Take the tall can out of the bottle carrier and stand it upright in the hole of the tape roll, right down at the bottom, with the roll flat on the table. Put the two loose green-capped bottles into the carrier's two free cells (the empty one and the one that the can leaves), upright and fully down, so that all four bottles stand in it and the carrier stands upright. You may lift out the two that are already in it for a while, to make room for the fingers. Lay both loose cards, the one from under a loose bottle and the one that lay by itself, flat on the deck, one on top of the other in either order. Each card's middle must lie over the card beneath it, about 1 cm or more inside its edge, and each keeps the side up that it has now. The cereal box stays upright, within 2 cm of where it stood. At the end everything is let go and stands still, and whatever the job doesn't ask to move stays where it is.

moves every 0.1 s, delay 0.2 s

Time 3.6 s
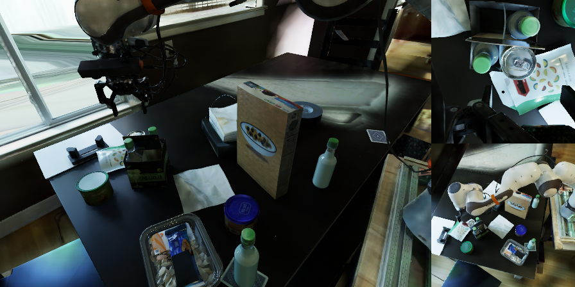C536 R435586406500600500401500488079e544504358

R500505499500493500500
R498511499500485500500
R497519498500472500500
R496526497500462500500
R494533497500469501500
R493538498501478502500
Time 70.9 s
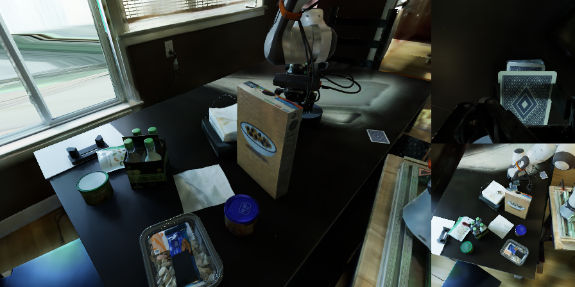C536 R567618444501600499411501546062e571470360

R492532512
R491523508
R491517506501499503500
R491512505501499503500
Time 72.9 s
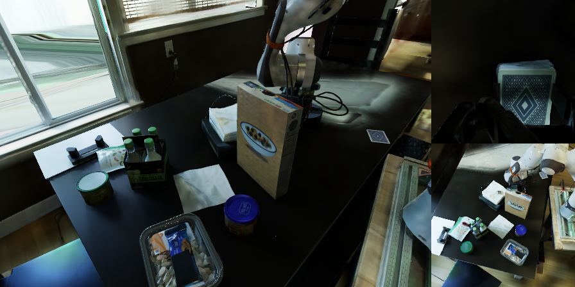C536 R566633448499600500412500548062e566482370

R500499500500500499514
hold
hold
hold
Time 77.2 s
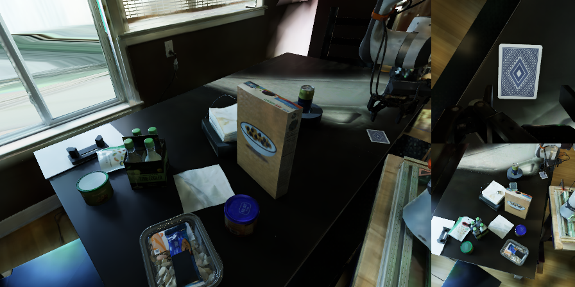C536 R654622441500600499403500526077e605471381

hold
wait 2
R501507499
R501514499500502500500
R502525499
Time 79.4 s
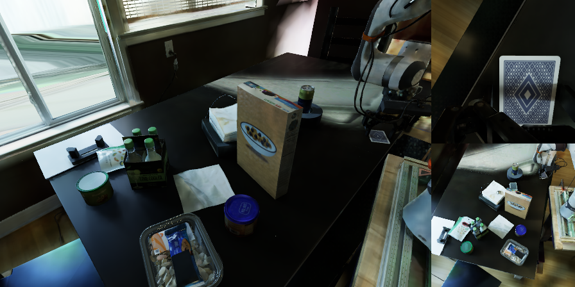C536 R654638441500600500404500528076e608482390

R498497497
R498497497499500500492
R498498497499500500495
R498498496
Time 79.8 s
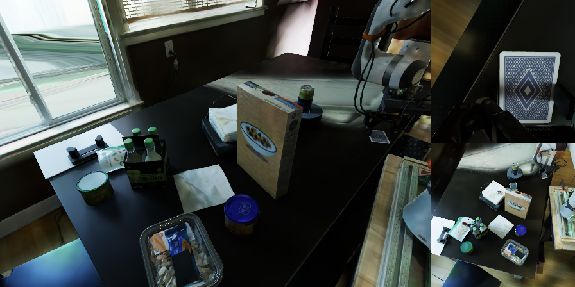C536 R655637442500600501404500529065e608481390

R497497495
R497497495
R497497495
R497497495
R497497495
R497497495
R497497495
R498493495
R498489495
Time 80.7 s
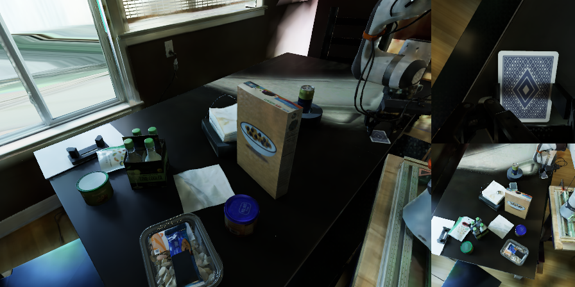C536 R655637442500600501404500528062e608481390

R498484497
R498479499
R498477499
R498478499
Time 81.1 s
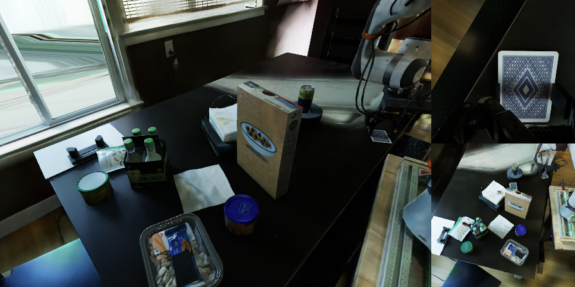C536 R655635441502600500404502527062e607479388

R498484498
R498489498
R498493498
R499496499
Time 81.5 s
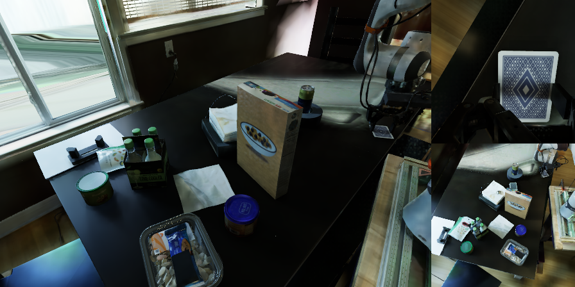C536 R655630441501600500404501527062e606477386

R499496499
R499496500
R499496500
R499497500
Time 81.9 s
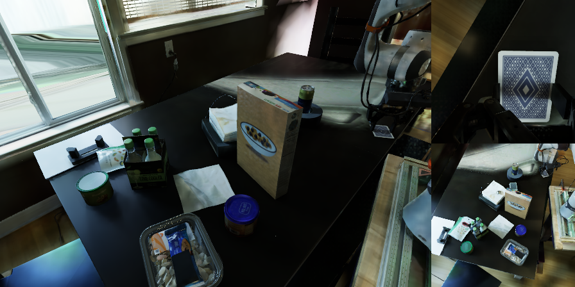C536 R654630440501600500404501528062e606476386

R499498500
hold
hold
hold
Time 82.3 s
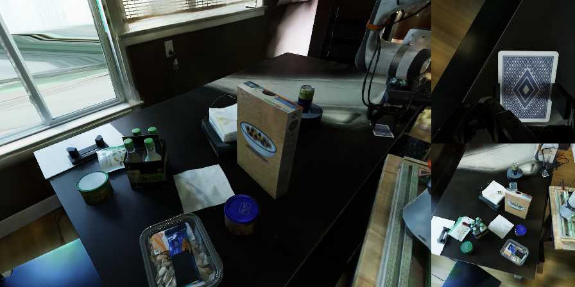C536 R654629441500600500404500529062e606475385

hold
R496496501
R491491501
R476479501500501500500
R463469501500502500500
R444460502501503501500
R431455501501504501500
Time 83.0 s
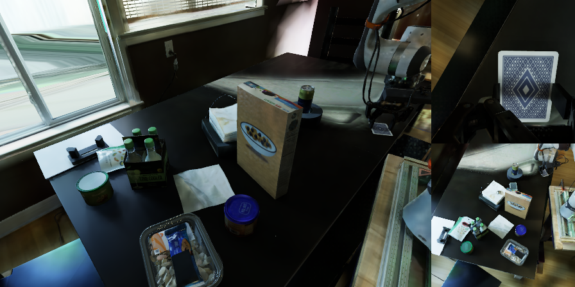C536 R650625441501600499404501529062e603472381

R421457501501505501500
R416461500501506501500
R414470502501507501500
R415477504501507501500
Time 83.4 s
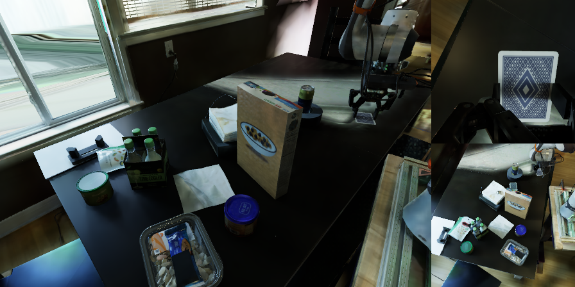C536 R628613443501600499406501533062e595465370

R417486509501508501500
R418494514501507500500
R422509519500507500500
R423523525500506499500
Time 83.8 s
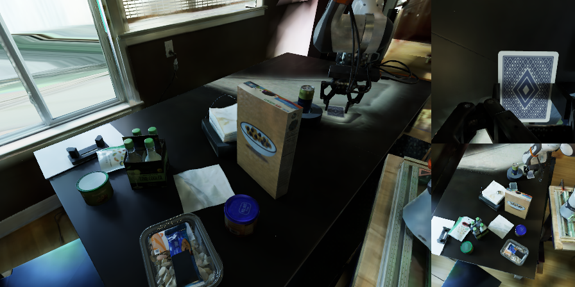C536 R600608443499600500408499540062e589461362

R432538526500506498500
R440551526500506498500
R454554523500505498500
R465553522500503498500
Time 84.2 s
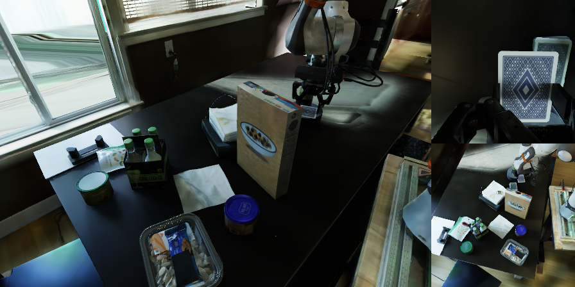C536 R578612446498600500411499545062e580466362

R479546520
R487540519
R493532517502502501500
R496527516503502501500
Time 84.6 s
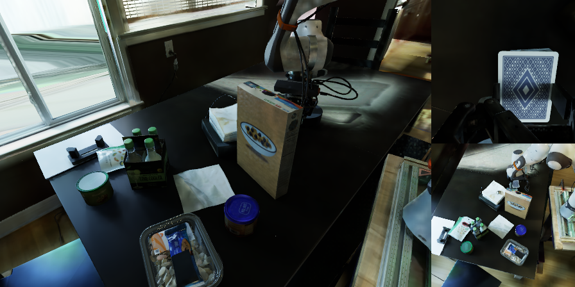C536 R569624448501600498411502546062e571474367

R497523514503502502500
R496520513503501502500
R496518512502500502500
R496516512
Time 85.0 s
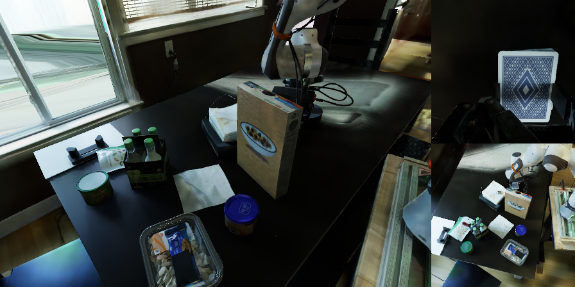C536 R569628449501600498412502548062e570478370

R496514512
R496513511
R496512510
R496512510
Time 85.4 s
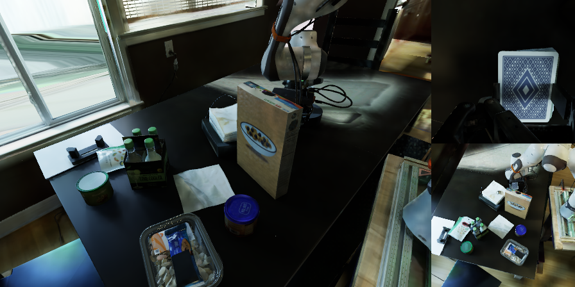C536 R569629449501600498412502548062e569480371

R498511509
R499508507
R500505504
R499501502
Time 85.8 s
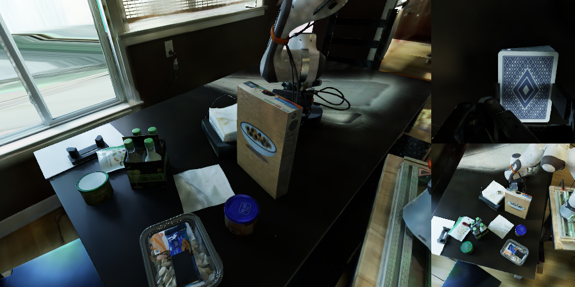C536 R568632451500600499412500548062e569481373

hold
R499497499
R500497498
R500498498
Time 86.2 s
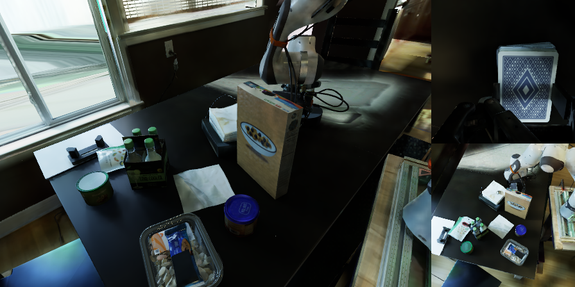C536 R568633452500600500412500547062e569482374

R500498498
R500498498
R500498498
R500498498
R500498498
R500498498500500500516
R500498498500500500516
R500498498500500500514
R501498498
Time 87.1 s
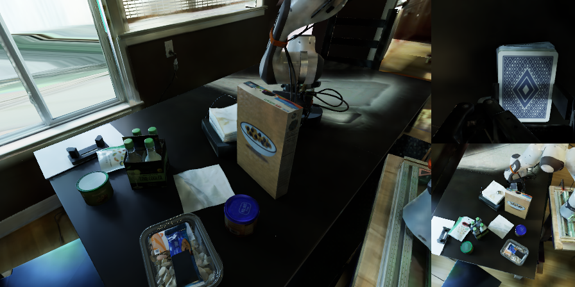C536 R568633452500600500412500547073e569482373

R501499497
R501499498
hold
hold
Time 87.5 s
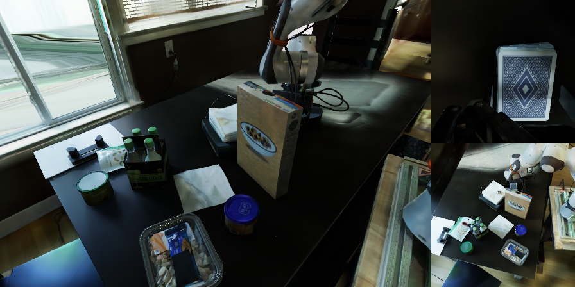C536 R568632452500600500412500548078e569482373

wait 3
R501492500
R501484500
R501463500
R501444499
R501430496
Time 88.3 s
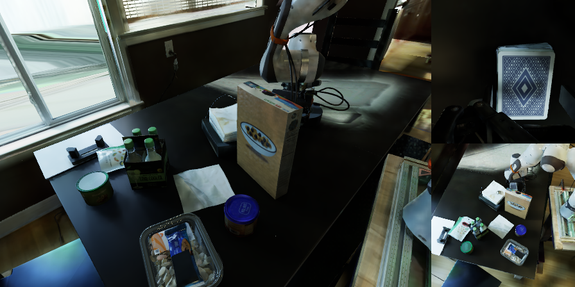C536 R568629453500600501412499547078e570479371

R500423493497502500500
R500435490497503501500
R501450489497503501500
R502472489497503500500
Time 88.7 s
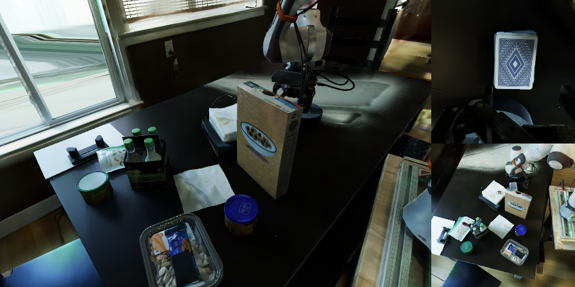C536 R568609454500600503411499546078e574470364

R504487491497502498500
R504496494497502498500
R504499496497502497500
R504499498498502497500
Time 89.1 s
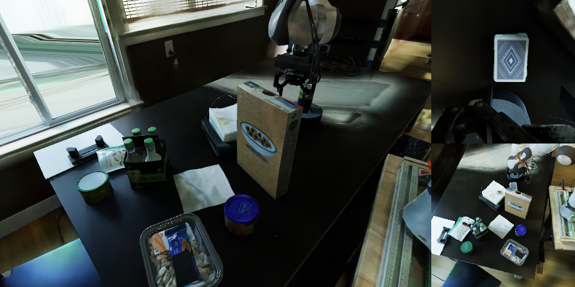C536 R567602452498600502411497546078e579464359

R503499499498502498500
R502499500498502498500
hold
R500498502
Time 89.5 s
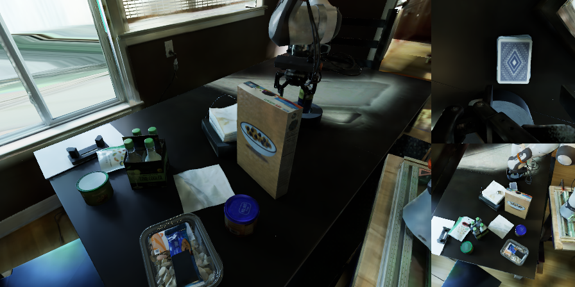C536 R568602451500600500412500547078e579464359

R499499503
R499500503
R500501502
R500501502
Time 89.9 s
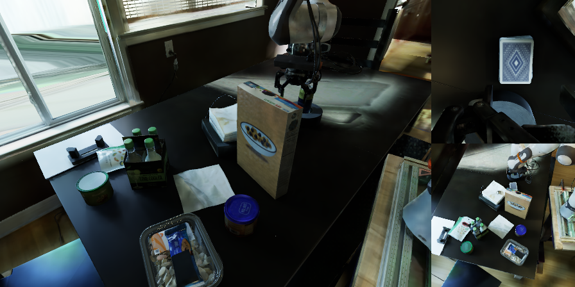C536 R568602451500600500412500548078e579464359

R501502501
R501502501
R501502501
R501502501
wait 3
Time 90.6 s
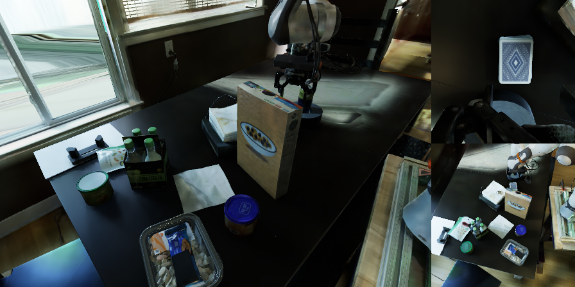C536 R568602451500600500412500548078e578464359

hold
hold
hold
hold
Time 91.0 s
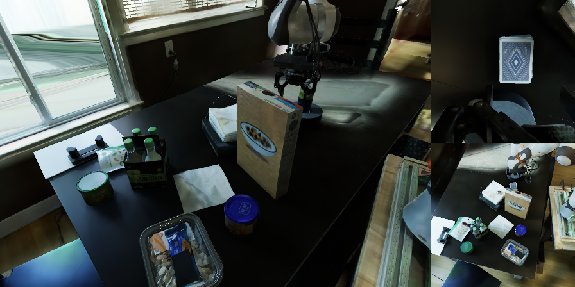C536 R568602452500600500412501548078e578464359

hold
hold
hold
hold
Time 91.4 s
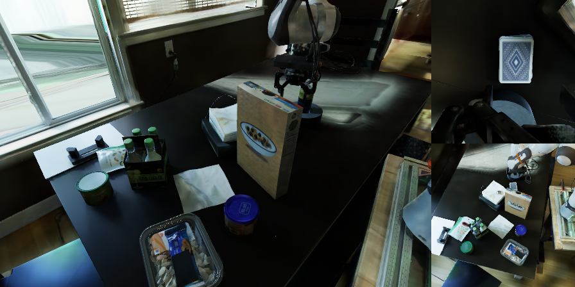C536 R568602452500600500412501548078e578464359

done
